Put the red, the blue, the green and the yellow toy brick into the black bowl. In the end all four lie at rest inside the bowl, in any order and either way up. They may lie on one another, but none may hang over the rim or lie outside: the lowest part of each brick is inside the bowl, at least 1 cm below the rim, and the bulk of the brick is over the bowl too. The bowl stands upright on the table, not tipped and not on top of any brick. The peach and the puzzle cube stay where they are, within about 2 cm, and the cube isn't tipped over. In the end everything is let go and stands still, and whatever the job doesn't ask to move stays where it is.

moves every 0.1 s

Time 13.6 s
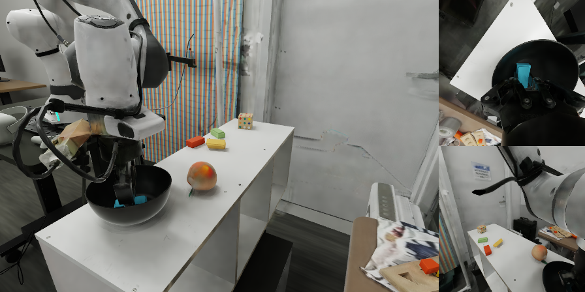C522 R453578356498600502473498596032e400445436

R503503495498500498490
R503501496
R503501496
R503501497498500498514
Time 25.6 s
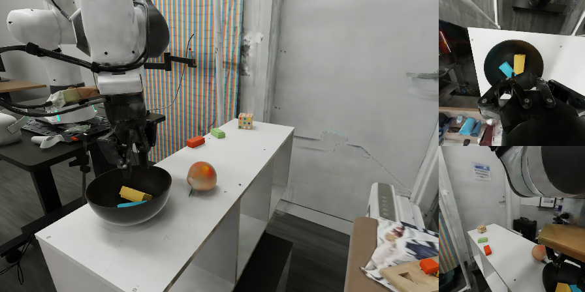C522 R457560367502600498540500592047e397430449

R509475584502472503500
R510488596502468503506
R510493597501466503506
R509497594499464502508
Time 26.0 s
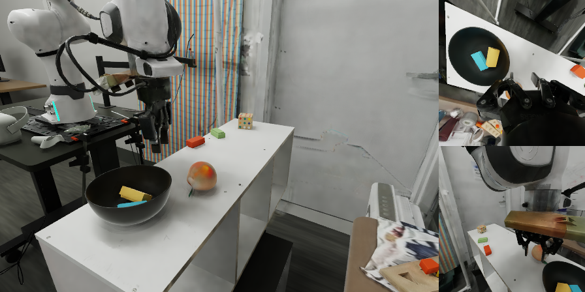C522 R465558392501600501509499600053e395423458

R509499591498463501500
R508501589498463501506
R508502587499463501500
R508505585499463501506
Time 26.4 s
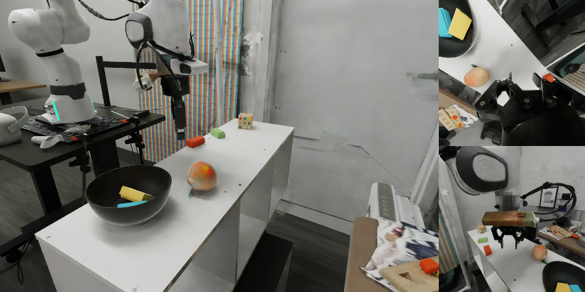C522 R471560416500600501475499597059e394419464

R509506583498464500500
R508509576498466500505
R506510570498468500500
R503511556498472501500
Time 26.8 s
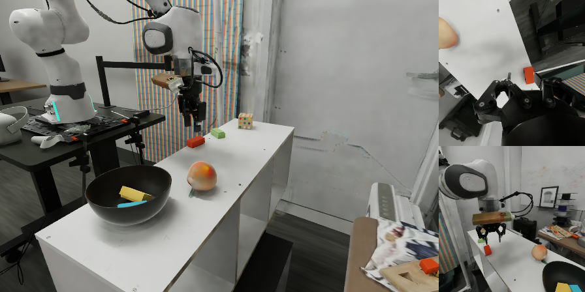C522 R478564444501600502440499580064e397419470

R502512544498475501500
R499513529498482501500
R498514518498488501500
R495511508498494501500
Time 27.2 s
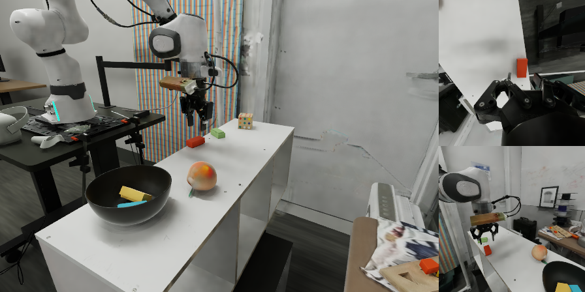C522 R480567454500600501426499568064e399420472

R494507503498497501500
R494503500
R494501500
R495500500
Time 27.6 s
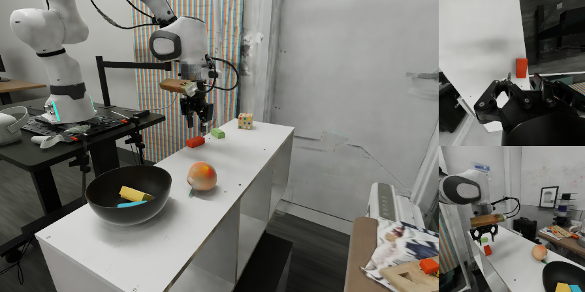C522 R480568454500600501426499567064e400421472

R494500500
R494500500
R495500500
R496499500
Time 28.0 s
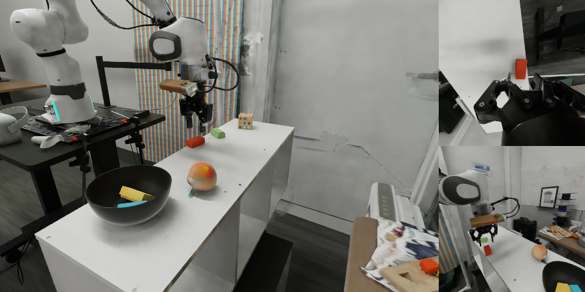C522 R480569454500600500425500566064e400421472

R497498500
R498498500
R499497500
R499497500
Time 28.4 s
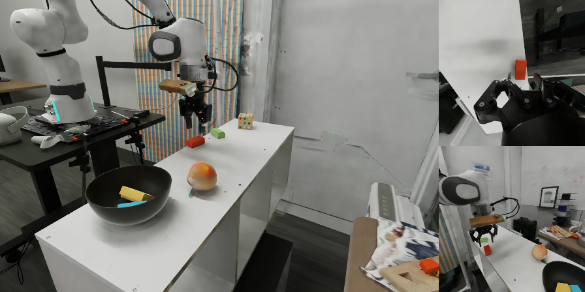C522 R479569454499600500425500566064e400421473

R499497500
R499498500
hold
hold
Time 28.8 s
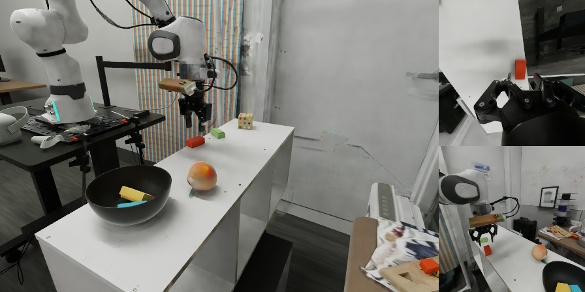C522 R479568454500600500425500566064e400420473

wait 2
R500509500
R500518500
R500526500501499500500
R502532500
R503533499
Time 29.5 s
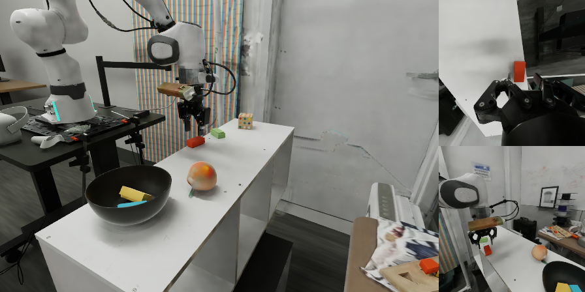C522 R477573454499600500425500566064e401422472

R505531498
R506525498
R508519497
R509514497
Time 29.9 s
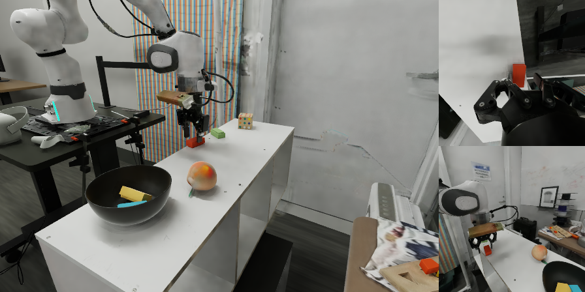C522 R476578455499600500425499566064e404425471

R509510497
R509509497500499499460
R509508497500499499460
R508509497500499500460
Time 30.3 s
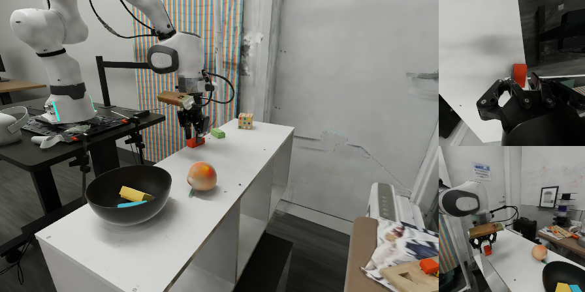C522 R477579455500600500425500566047e405425471

R507509497500499500460
R507508498500499500460
R505507498500499500468
R503494498500500500468
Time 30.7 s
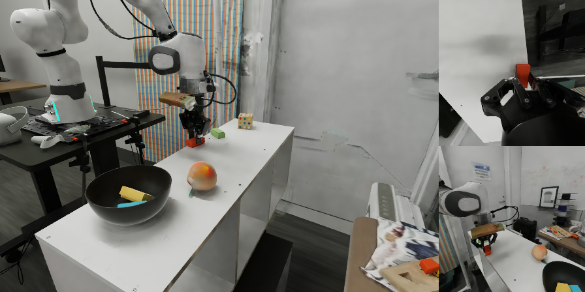C522 R479579454500600500425500566032e405426471

R501482497500500500468
R494468477500504500490
R487454458500509501490
R477450436501515501490
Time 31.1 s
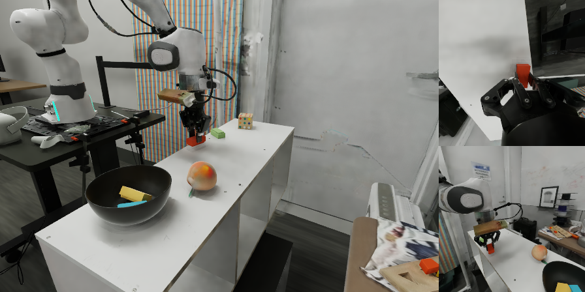C522 R479574446501600498428502569032e403424469

R472451424502518501490
R468459419502521501490
R468467420503522501490
R470474422503524501490
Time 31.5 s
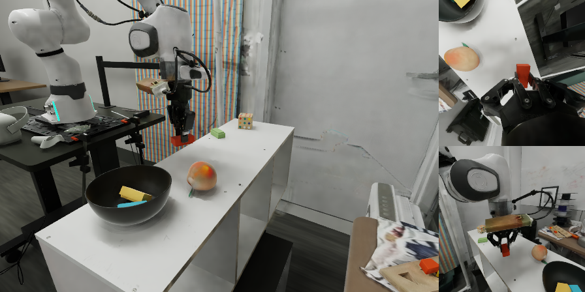C522 R471564418500600497446503584032e395420464

R473478424504525500490
R475482423504527500490
R477486422504528500490
R479491421503528500490
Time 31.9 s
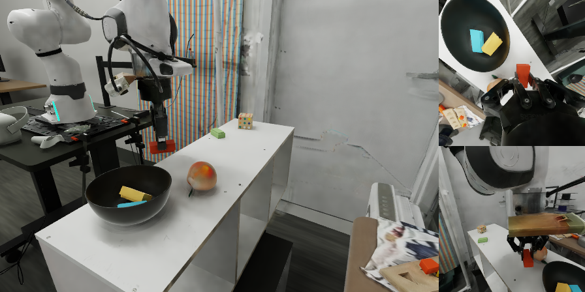C522 R461559392500600497470503595032e393422457

R481495420503528500490
R483498423504527500490
R485499426504525499490
R490501437504523499490
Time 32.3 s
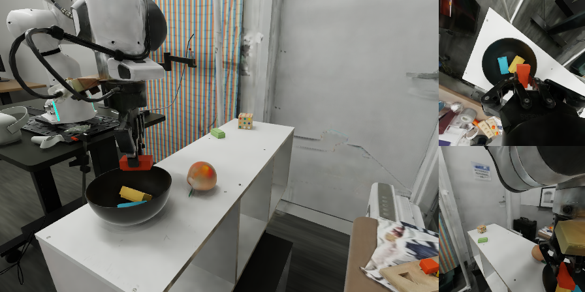C522 R454558369499600497493503600032e393427450

R493502447504521499490
R498503464504515499490
R502503475504510499490
R504501488504506499490
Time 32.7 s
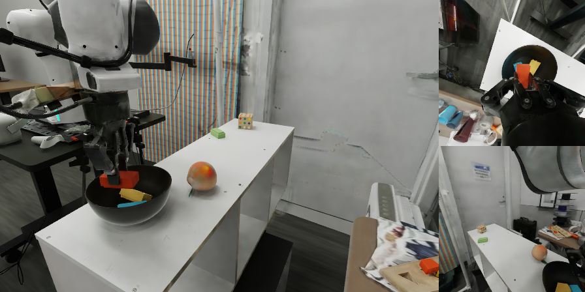C522 R450560354499600497509503600032e395434442

R505499497504504499490
R505497502504503498490
R504495504503503498490
R503495505503503498490
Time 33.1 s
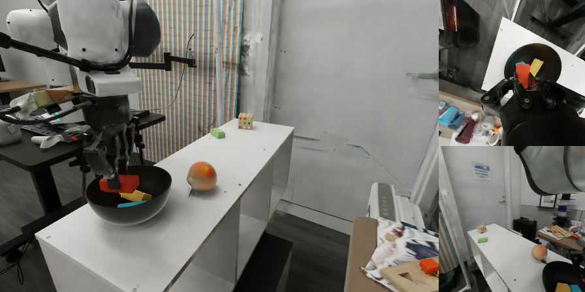C522 R451560352499600497510503599032e396436441

R503495505503502498490
R502495505503502499490
R501496504
R500497503
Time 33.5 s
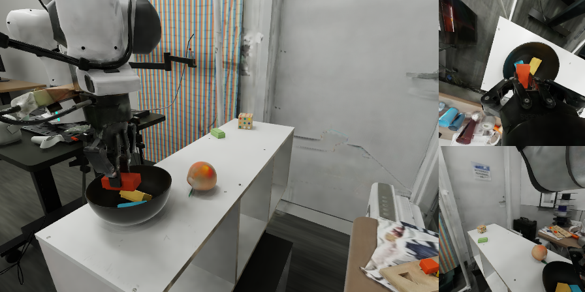C522 R452559353499600500512501599032e396436441

R500498502
R500498502
R500498502
R500498502
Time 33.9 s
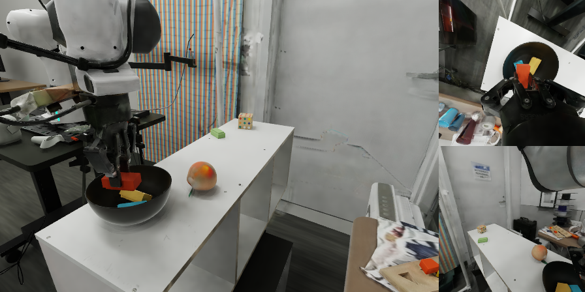C522 R452559353500600500512500599032e396436441

R499498502
R499499501
hold
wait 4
R499508503
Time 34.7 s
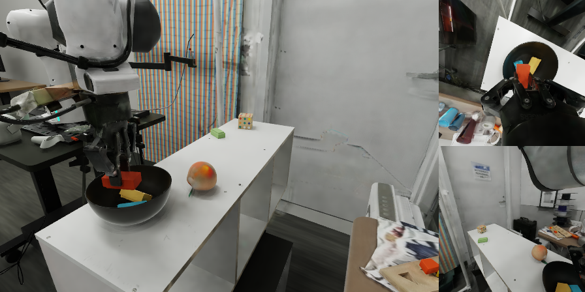C522 R452559353500600500512500599032e396435441

R500516504
R501523504
R502528501
R504530496
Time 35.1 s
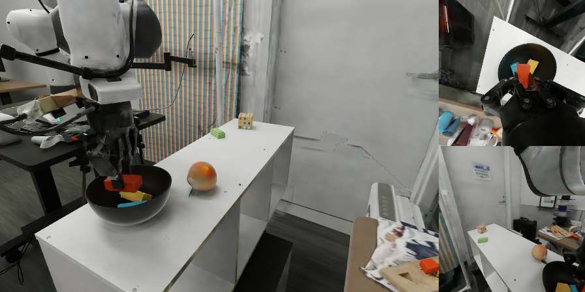C522 R451562356499600502512498599032e396436441

R504529493
R504524492
R505519491
R506513491
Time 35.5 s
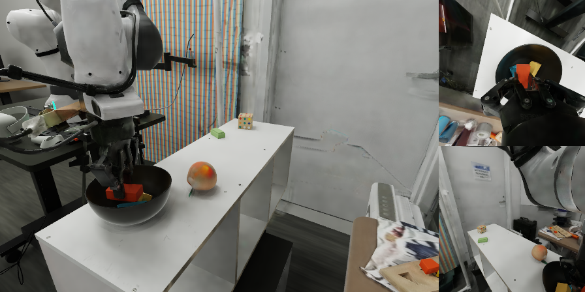C522 R451569357498600502512498599032e397438440

R506510491
R506508491
R506508491
R506508491498500498514
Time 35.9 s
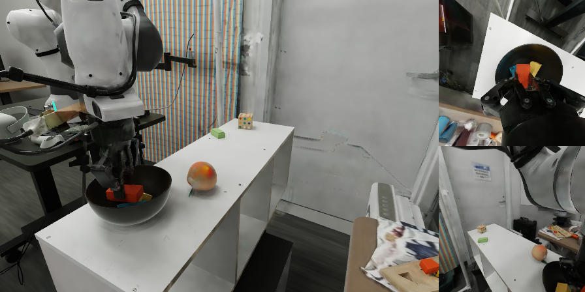C522 R451569357498600502512498599032e397439439

R506508491498500498510
R505508492498500499510
R504506493499499499505
R503492495
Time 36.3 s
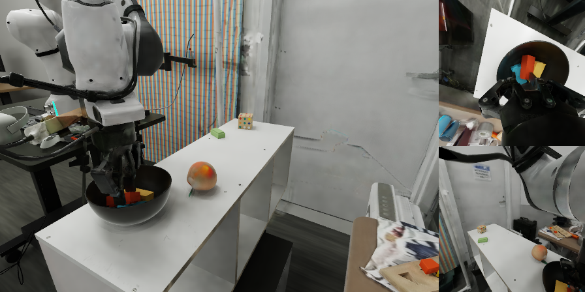C522 R452571355500600500513500599042e398440439

R502479497
R506469514500500500500
R509464533501501501500
R515466560502505501500
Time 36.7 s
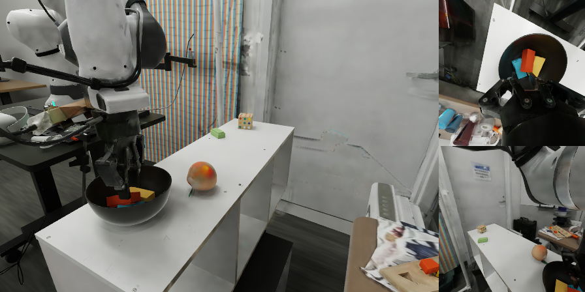C522 R456566356502600499513501599042e398438441

R518470582502509502500
R518477594502512503500
R516482597501514503500
R513487594500516502500
